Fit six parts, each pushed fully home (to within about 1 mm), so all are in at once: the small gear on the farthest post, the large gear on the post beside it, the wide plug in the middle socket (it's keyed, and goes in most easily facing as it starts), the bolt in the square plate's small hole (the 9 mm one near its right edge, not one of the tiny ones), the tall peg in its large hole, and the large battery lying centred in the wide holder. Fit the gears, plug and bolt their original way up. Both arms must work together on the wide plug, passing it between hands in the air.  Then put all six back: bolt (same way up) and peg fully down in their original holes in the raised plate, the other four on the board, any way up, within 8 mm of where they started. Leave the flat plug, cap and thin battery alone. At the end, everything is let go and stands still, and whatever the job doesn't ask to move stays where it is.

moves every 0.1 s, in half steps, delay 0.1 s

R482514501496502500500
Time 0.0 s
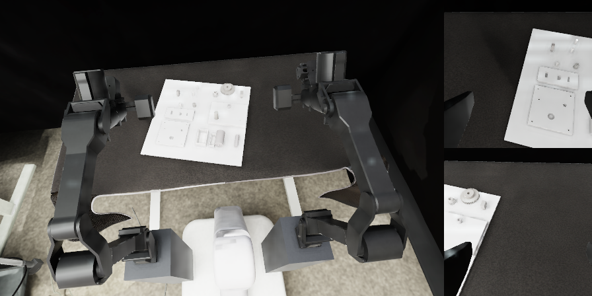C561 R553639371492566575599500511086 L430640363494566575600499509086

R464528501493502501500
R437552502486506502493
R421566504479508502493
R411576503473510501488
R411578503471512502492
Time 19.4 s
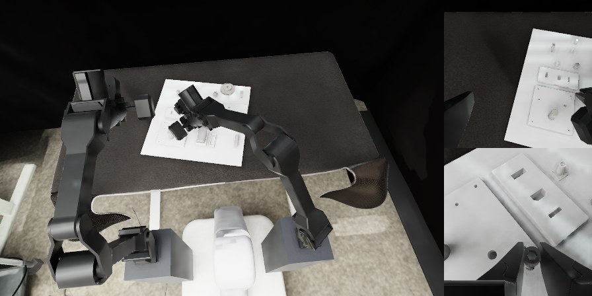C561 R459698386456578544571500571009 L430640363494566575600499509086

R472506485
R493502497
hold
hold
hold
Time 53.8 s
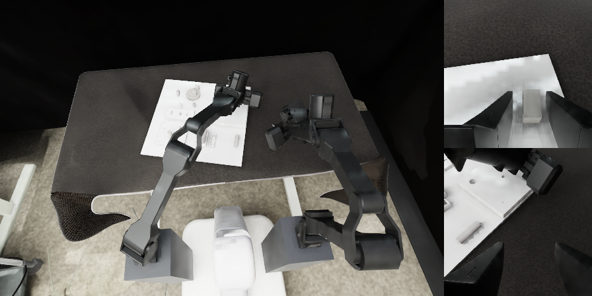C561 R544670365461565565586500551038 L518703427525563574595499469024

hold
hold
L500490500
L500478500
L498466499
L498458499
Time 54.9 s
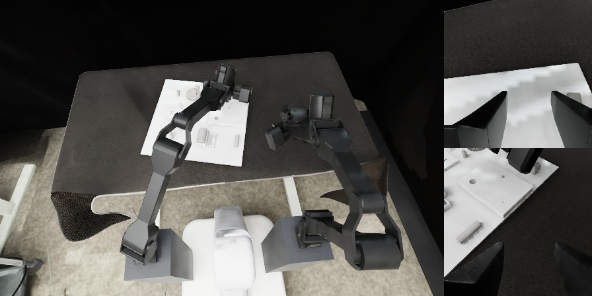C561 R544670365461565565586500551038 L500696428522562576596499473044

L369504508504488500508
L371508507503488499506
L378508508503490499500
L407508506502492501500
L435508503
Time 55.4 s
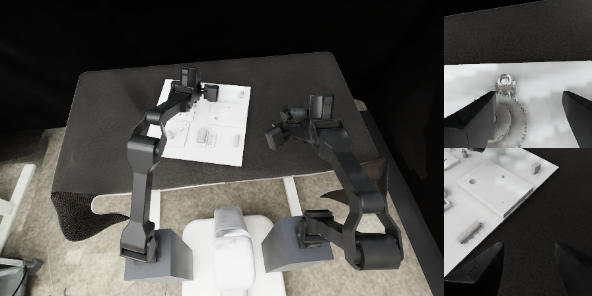C561 R544670365461565565586500551038 L471698430515560579598499482051

L473502501
L491500500
hold
hold
hold
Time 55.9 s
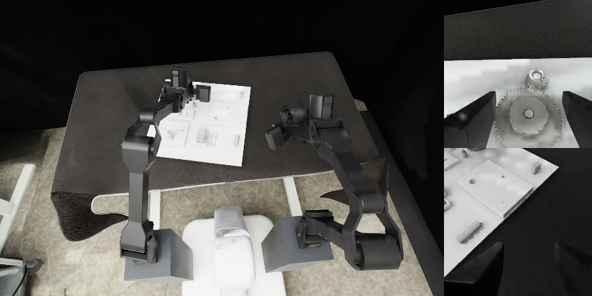C561 R544670365461565565586500551038 L466698431515560579598499483051

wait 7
L498514499
L502526501
L502530501
L498528499
L499512502501498498470
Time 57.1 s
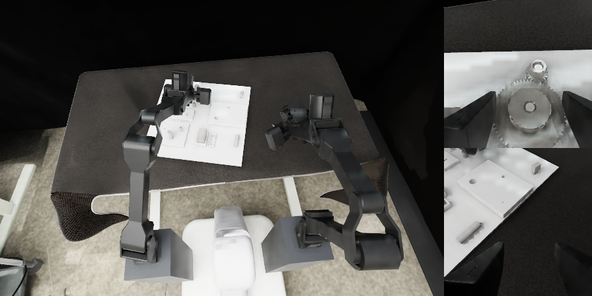C561 R544670365461565565586500551038 L466702430515560579598499483051

L497506501500498500470
L500502500500500500483
L500502500500500500493
L500502500500500500493
L500502500500500500493
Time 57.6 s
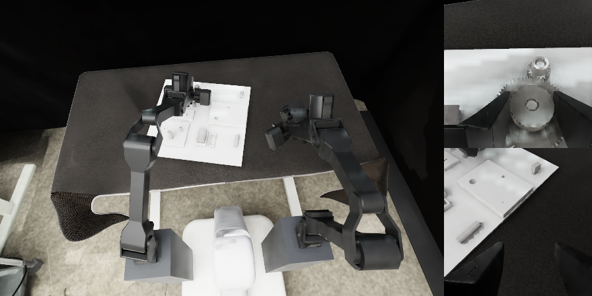C561 R544670365461565565586500551038 L466703431514559579599499483029

L501490498
L501480498
L501466498
L500456500
L500448500
L500444500
L533466504500504500490
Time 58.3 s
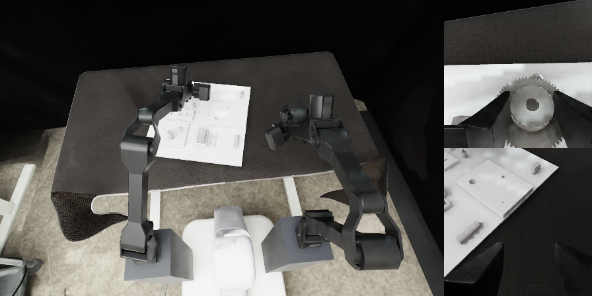C561 R544670365461565565586500551038 L466694430514559579599499483029

L565490512501508498490
L602516518501516498490
L618532521500520500490
L621534524502520501490
L619530523502520501490
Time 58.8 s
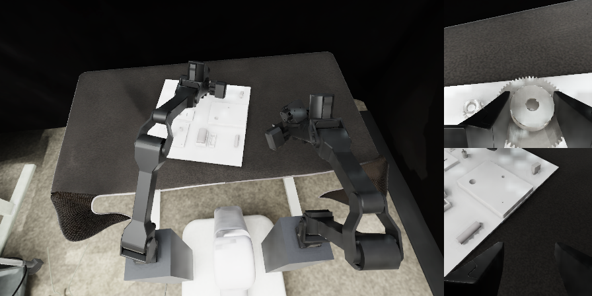C561 R544670365461565565586500551038 L486696434523559577596499473029

L589526516500514500490
L563518511500508500490
L528506506
L510502502
hold
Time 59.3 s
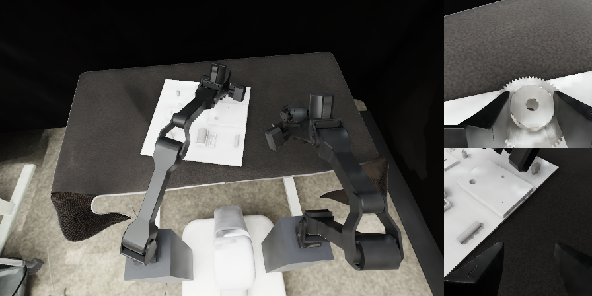C561 R544670365461565565586500551038 L504702436530560575593499463029

hold
hold
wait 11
L497508501
L499516502498500499490
L498514499496500498517
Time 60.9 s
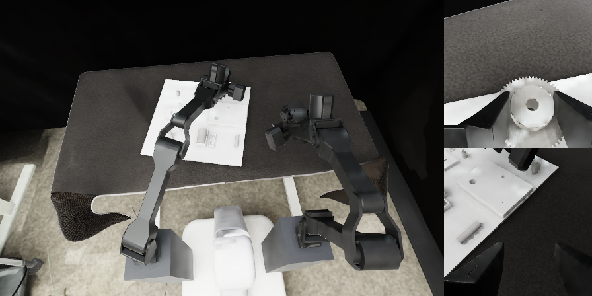C561 R544670365461565565586500551038 L503703437530559575593499464029

L500506500498500499517
L500502500500500500513
hold
hold
hold
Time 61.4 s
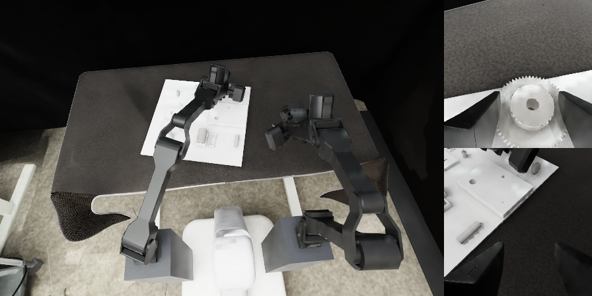C561 R544670365461565565586500551038 L503704437530560574593499464045

hold
L501490498
L501478498
L501466498
L500456500
L475468502497498501500
L446484504495494502500
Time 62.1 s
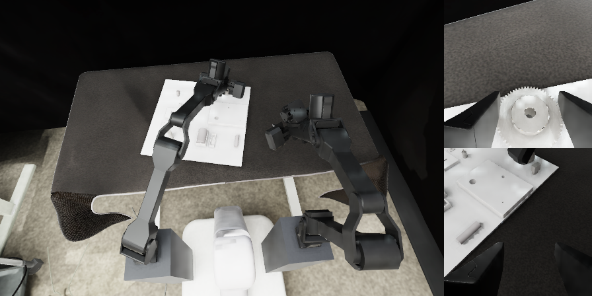C561 R544670365461565565586500551038 L502696437529560574593498464045

L411496508492486503490
L391504508489480504490
L389508507489480504500
L393510508489482504500
L421512506493488501500
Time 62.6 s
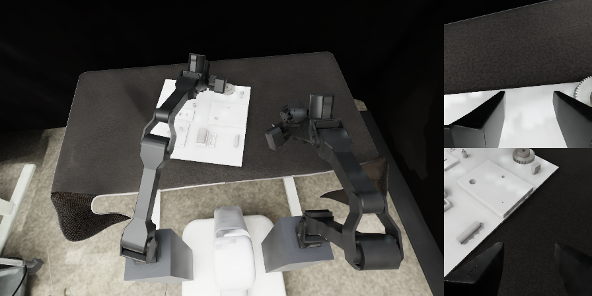C561 R544670365461565565586500551038 L479697439518566572597499477036

L447508505496492500500
L478506501
L493498501
hold
hold
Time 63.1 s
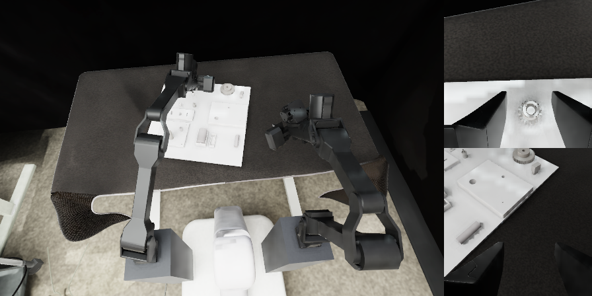C561 R544670365461565565586500551038 L469698440514569571598499482034

hold
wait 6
L502514501499500502496
L504530502
L502532501
L497526501
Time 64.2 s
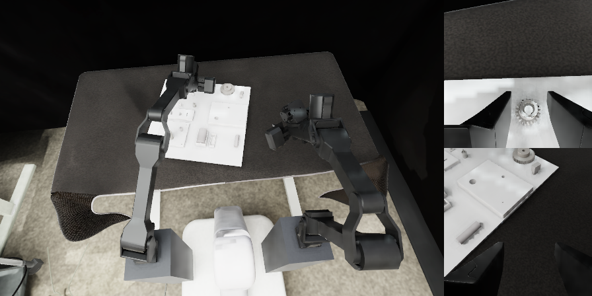C561 R544670365461565565586500551038 L470702439514569571598499482029

L500514500500500500477
L500502500502500501477
L500502500500500500490
L501502498500500500495
L500502500500502500495
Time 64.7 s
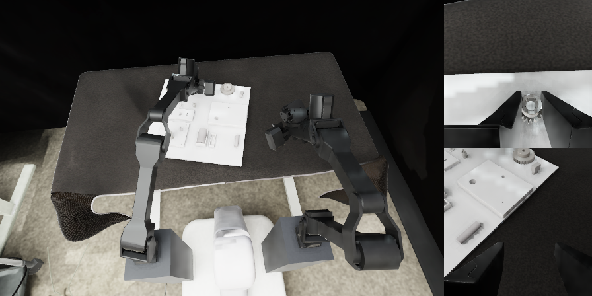C561 R544670365461565565586500551038 L470704440514569571598499482012

L500500500500500500495
L500490500
L498478499
L500466500
L500458500
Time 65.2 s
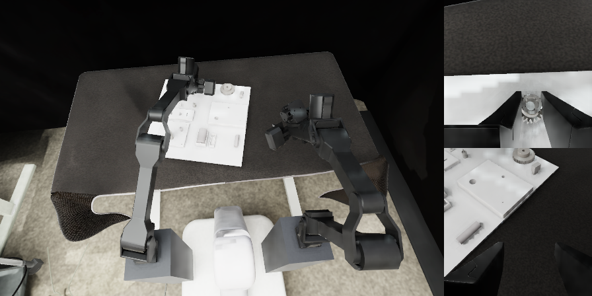C561 R544670365461565565586500551038 L470700440514569571598499482012

L500456496
L501454494498502499490
L526476486500504500490
L553498476502508501490
L580532464500514500490
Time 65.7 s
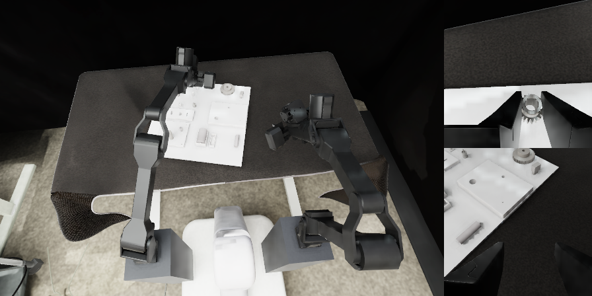C561 R544670365461565565586500551038 L473693438515569571598499480012

L590552457498518499490
L570544466501514498490
L548534476500510500490
L520514489
L505500498
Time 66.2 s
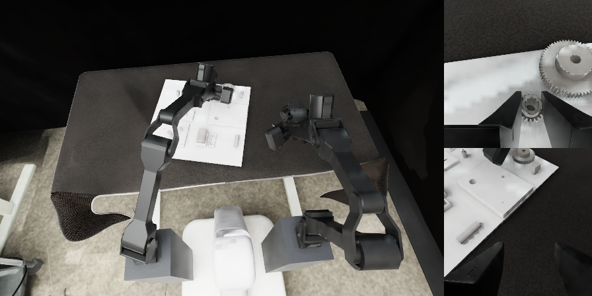C561 R544670365461565565586500551038 L490702429523569568595499469012

hold
hold
hold
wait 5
L500510500
L502516501501500498490
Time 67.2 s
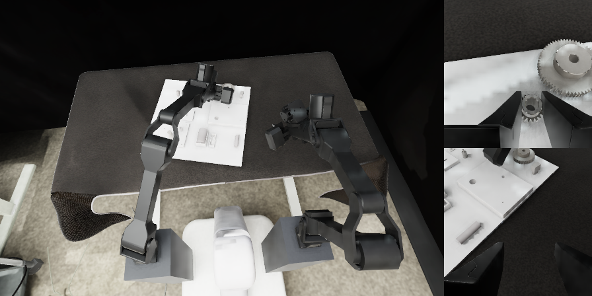C561 R544670365461565565586500551038 L490702430523569569595499469012

L501514498499500497516
L501510498498500499516
L500502500500500500515
hold
hold
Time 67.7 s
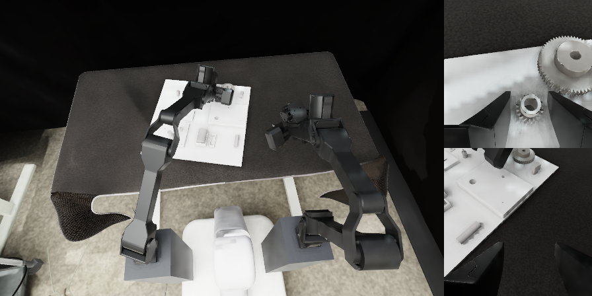C561 R544670365461565565586500551038 L490704430523569569595499469027

hold
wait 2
R473504505501498503500 L501490498
R449510512 L501476498
R412522519499494502500 L498466499
R388530524499492502500 L500458500
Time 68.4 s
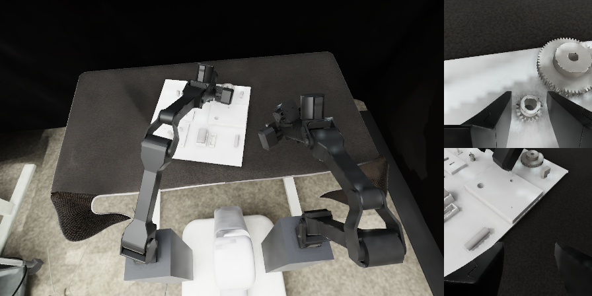C561 R536672366459565565585500553038 L490701429523569569595499469027

R371532527501490503500 L477456487
R370530529503490503500 L452458474500496500500
R370530529503488503494 L425458457500492500500
R370532529501488503494 L408450447502492501500
R370532529501488503495 L401446442502492501506
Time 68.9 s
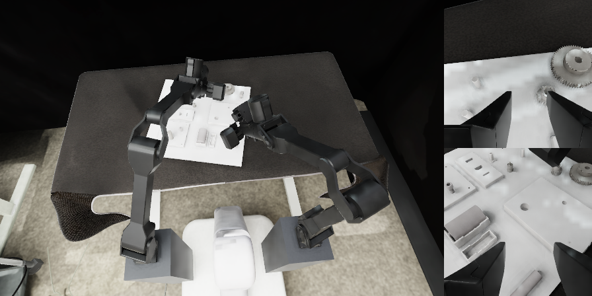C561 R502681373452564560579501562028 L477689422520569570596499473027

R369532528501488503500 L397448442502490501506
R370532529504488502500 L397450442502490501507
R370532529502488501500 L398454440502490501500
R375534529501490503500 L398454440503488499506
R380534527501492503500 L396456439503488499500
